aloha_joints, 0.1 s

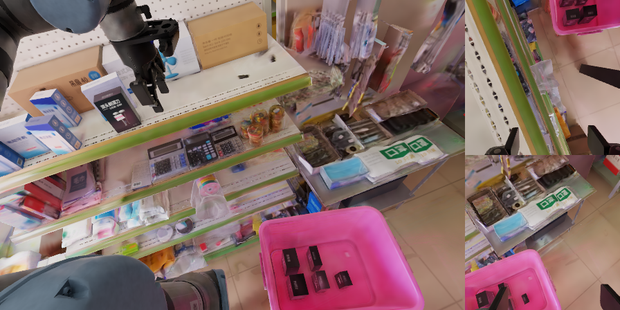R joints -72 -54 -111 -77 81 15, 378 -357 142, 49 -1 -87, 2 -100 2, 88. L joints -63 -81 -86 -103 90 100, 428 367 125, 0 0 -100, -96 -29 0, 69. Camera 71 3 468, 53 31 -79, 31 -94 -16
[-1.097, -1.409, -1.495, -1.806, 1.573, 1.747, 0.79, -1.248, -0.937, -1.934, -1.352, 1.411, 0.254, 1.00]

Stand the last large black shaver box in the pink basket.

[-0.869, -1.515, -1.350, -1.844, 1.573, 1.730, 0.79, -1.248, -0.937, -1.934, -1.352, 1.411, 0.254, 1.00]
